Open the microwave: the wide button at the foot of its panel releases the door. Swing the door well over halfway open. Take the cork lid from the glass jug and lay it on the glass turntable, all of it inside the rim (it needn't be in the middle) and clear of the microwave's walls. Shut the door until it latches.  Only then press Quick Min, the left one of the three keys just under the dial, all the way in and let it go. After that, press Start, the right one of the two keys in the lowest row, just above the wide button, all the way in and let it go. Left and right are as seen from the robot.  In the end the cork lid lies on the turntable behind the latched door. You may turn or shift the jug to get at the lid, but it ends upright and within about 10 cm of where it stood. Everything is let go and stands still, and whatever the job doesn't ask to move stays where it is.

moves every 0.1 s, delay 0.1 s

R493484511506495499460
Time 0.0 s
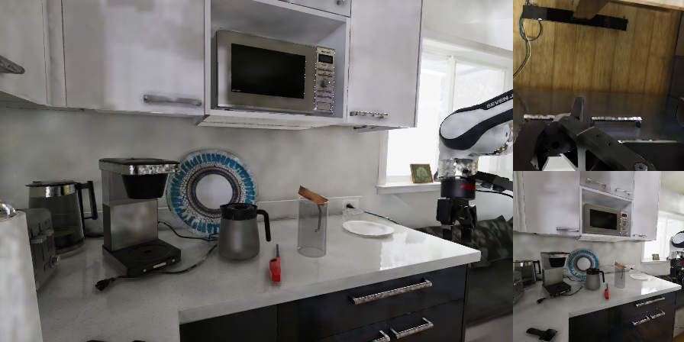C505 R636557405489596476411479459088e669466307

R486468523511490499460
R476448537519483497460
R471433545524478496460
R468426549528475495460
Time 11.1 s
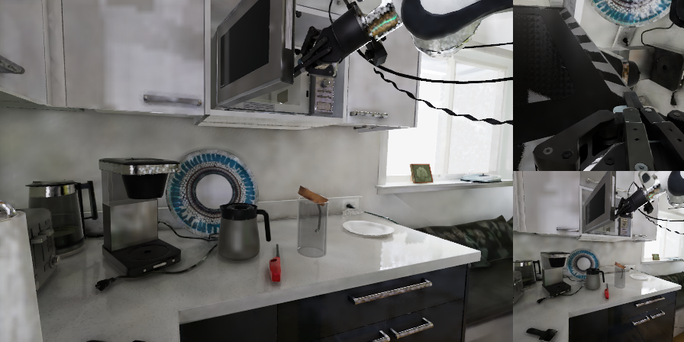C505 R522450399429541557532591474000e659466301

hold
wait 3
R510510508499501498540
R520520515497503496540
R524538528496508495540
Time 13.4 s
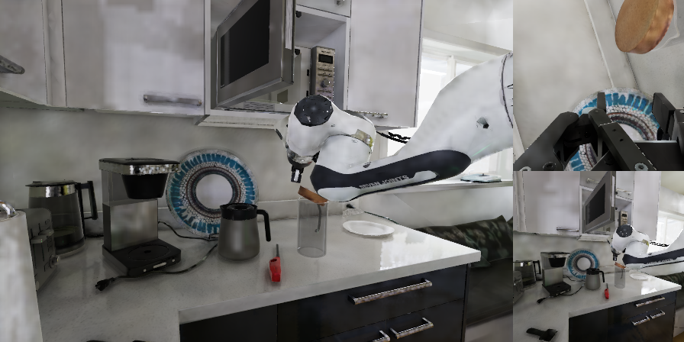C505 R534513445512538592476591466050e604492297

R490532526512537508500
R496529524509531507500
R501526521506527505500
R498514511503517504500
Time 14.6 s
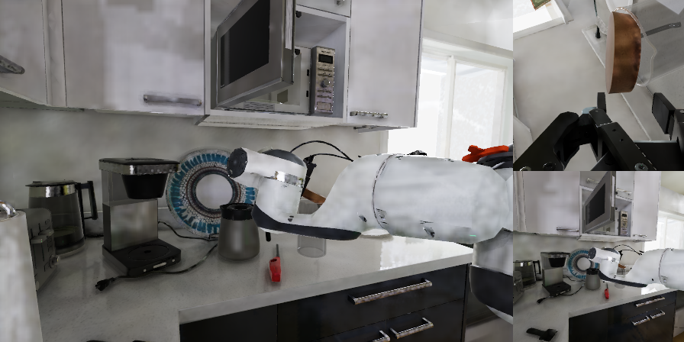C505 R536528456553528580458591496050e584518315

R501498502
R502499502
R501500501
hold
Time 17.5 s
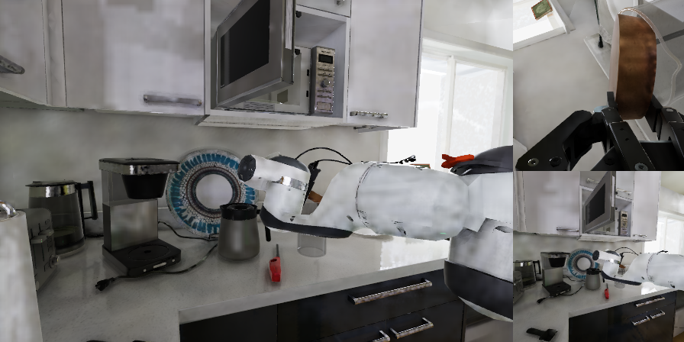C505 R545532469557528577458591499031e583521323

hold
hold
hold
hold
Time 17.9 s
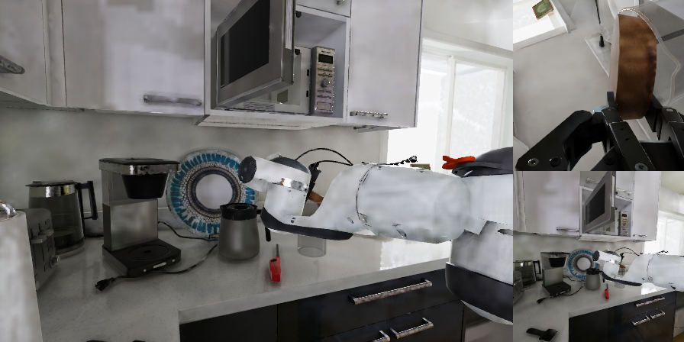C505 R545532469557527578457590500031e582521323

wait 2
R500485500
R500471499
R500458499501497498490
R499449498500494497490
R500450497500485494490
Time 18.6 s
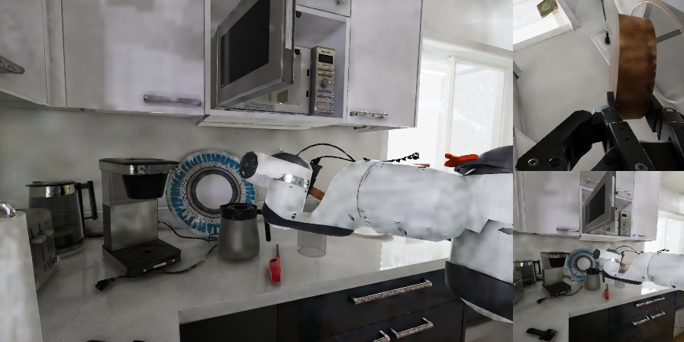C505 R546526469556525579457590502031e583520322

R503454496501478491490
R509458494501472489490
R514462492501469487490
R516464492501466485490
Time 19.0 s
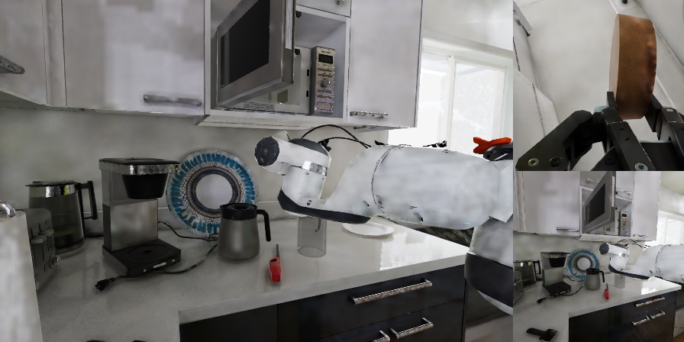C505 R544509471538515591463593500031e585515314

R517466493502464484490
R516460491501463484490
R514453490500462484490
R507441486497465485490
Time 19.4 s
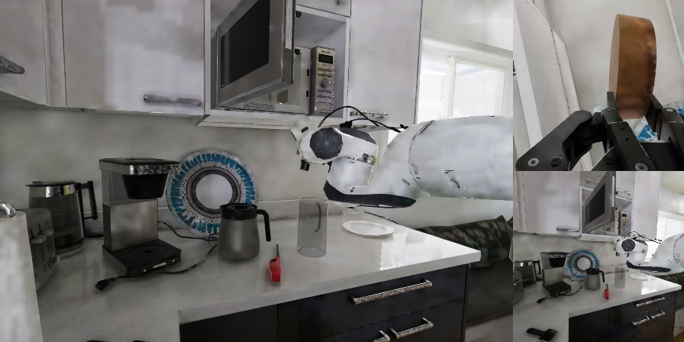C505 R547494469503504600478597497031e592505304

R500432483495468486490
R495430482493473489490
R491432483491476490490
R489442488491479492490
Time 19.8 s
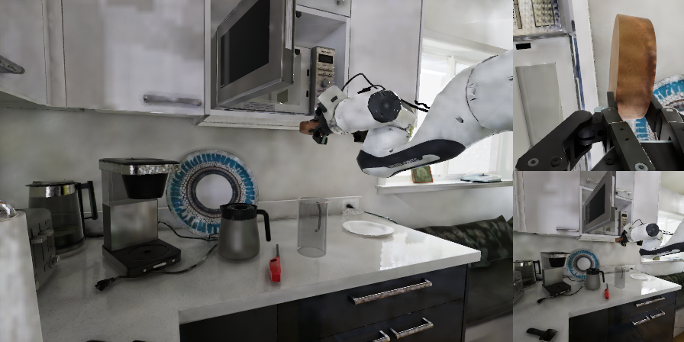C505 R549471463476503597491599494031e609485305

R489451493491483492490
R490461498492486492490
R489465500493487491490
R489463499494488491490
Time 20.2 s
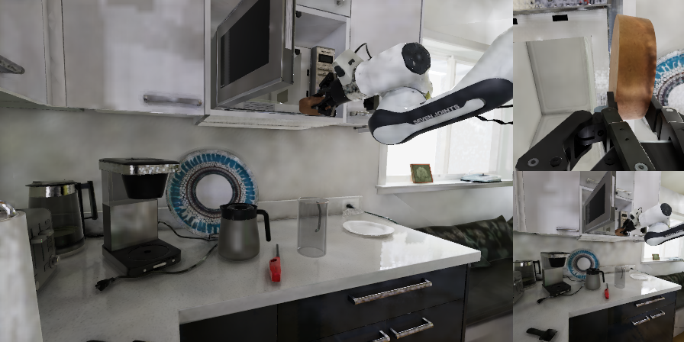C505 R549454457461509591496599488031e634469311

R489459498495489492490
R488448495495487492490
R488438491496486491490
R483435493497485490490
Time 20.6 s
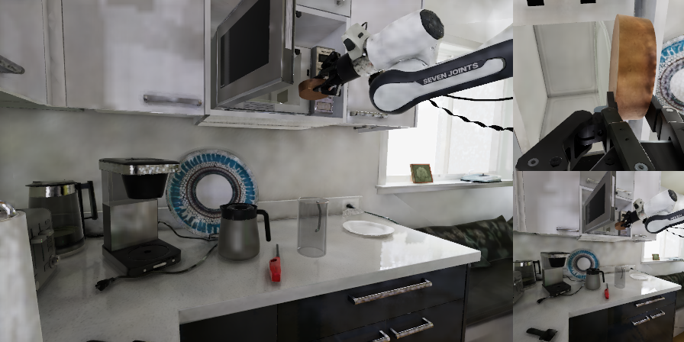C505 R549439455451514586501599485031e648465318

R478437496498484490490
R469453508500486493490
R463467521501488495490
R455482537503491498490
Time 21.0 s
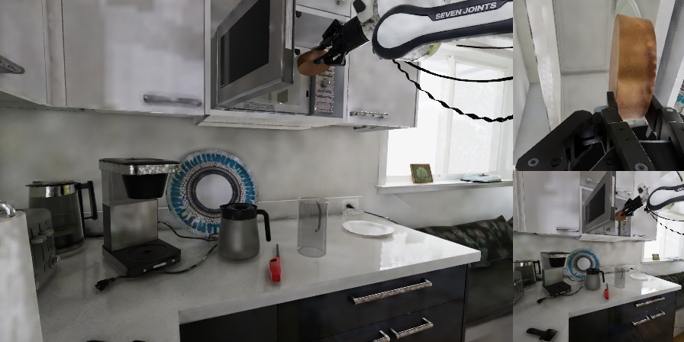C505 R547419451442516580507599485031e650465325

R450491549505493500490
R448498555507495501490
R447500557508497504490
R451505553506498505490
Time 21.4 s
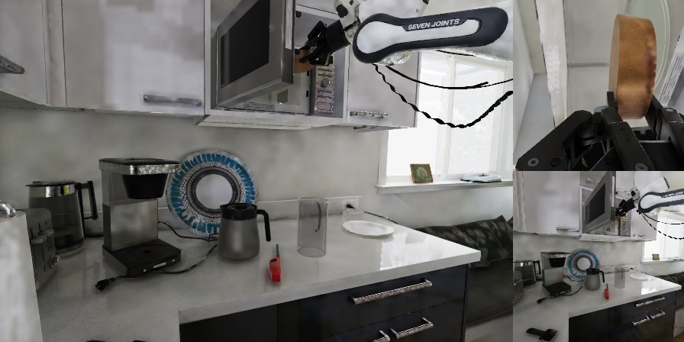C505 R536417462438512577507599490031e644468340

R456509548505499504490
R464512541504499503490
R469513536504500502490
R474514532503500502490
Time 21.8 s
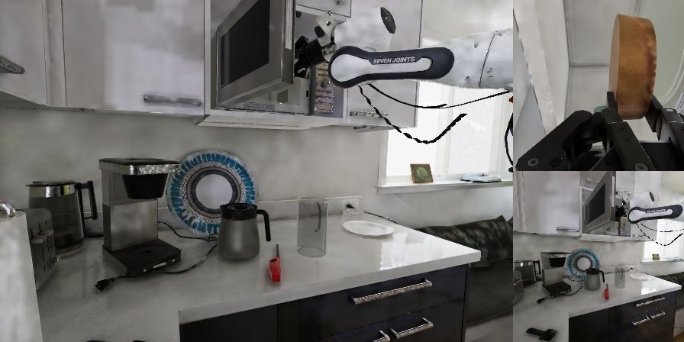C505 R524422474436507577504600494031e636476356

R476515530503500502490
R477518530503500501490
R478520530503501501490
R479522527
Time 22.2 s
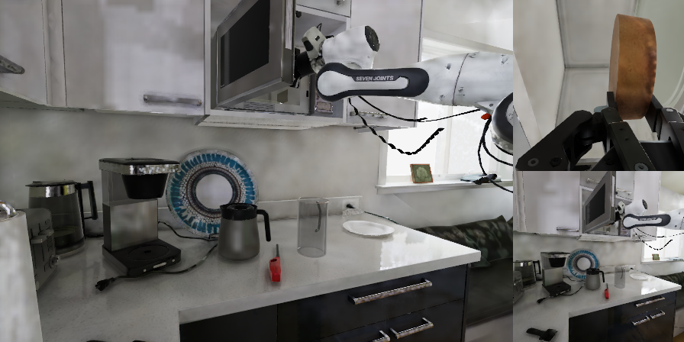C505 R518427481435505576502600495031e629484364

R480524523502501499490
R484521518
R489518513
R494510510
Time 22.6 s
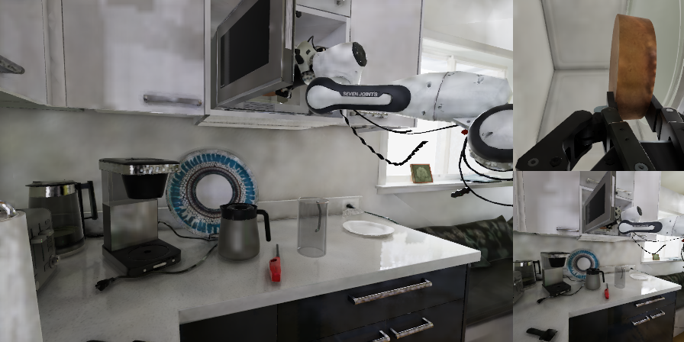C505 R512434486435504576501600495031e624490369

R497506507
R499502505
R499502504
R499503505
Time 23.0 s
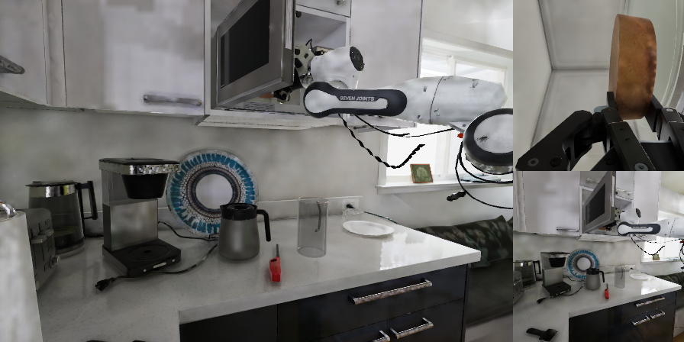C505 R512435487435504576501600496031e623492370

R499504505
R499504505
R499504504
R500502503
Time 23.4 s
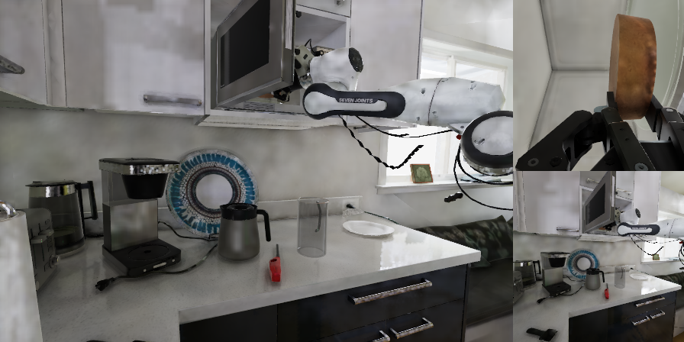C505 R511436488436503576502600498031e622493370

hold
hold
hold
hold
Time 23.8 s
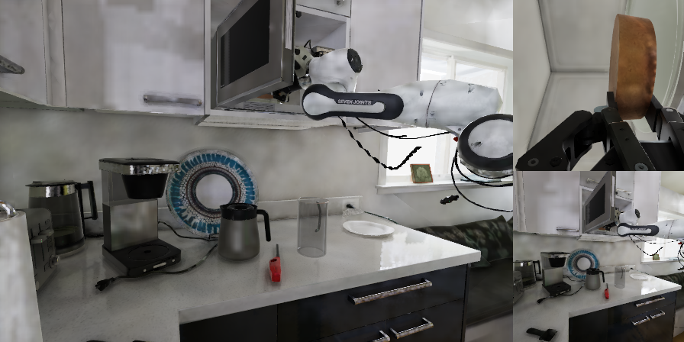C505 R511436488436503577502600497031e621494371

hold
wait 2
R499507499
R499513499
R499517499
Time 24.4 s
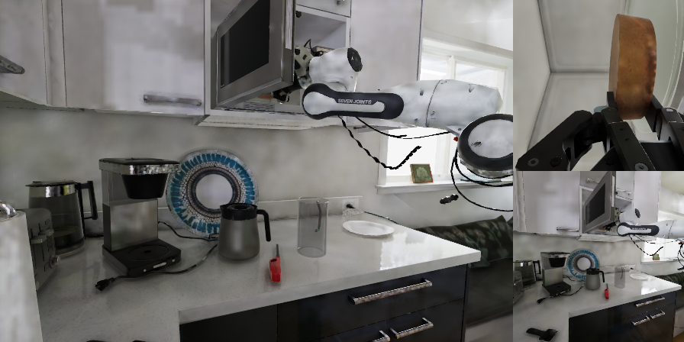C505 R511437489436504577502600497031e621494371

R500518498
R502514497
R504510495
R505506494500499500529
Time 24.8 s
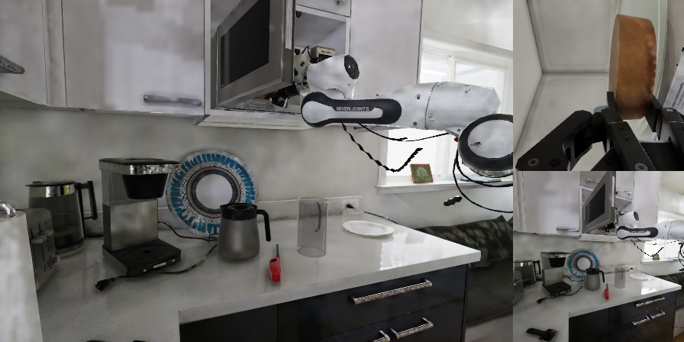C505 R510441490436504577502600497031e622494371

R505506494500499499529
R505506494500499499529
R505507495500500500522
R509506492500500500513
